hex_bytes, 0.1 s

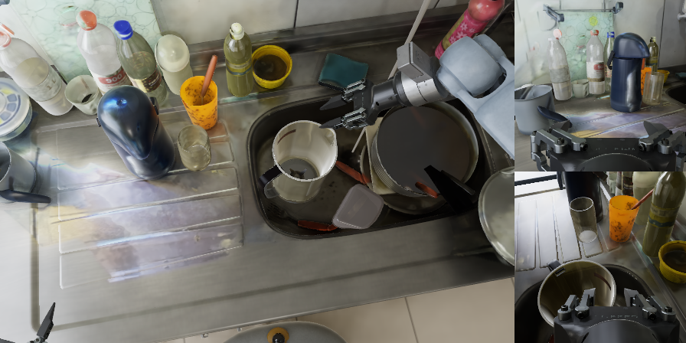R 140 829 406, -72 70 2, 9 6 99, 41. L -410 811 47, 22 24 95, 97 4 -23, 103. Camera 1112, 0 95 33, 100 0 0

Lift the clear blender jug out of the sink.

81080C80E8008008009DA800800800800800800000
